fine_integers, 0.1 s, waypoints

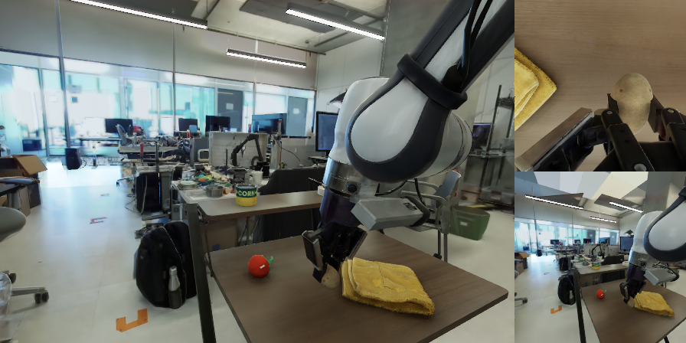R 602 224 97, 12 8 -99, -10 99 7, 32. Camera 263 526 361, 90 -40 -17, -40 -92 4
60249,22378,9652,-1462,30108,1082,3156

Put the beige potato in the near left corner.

58305,25415,6652,-1296,29882,903,12
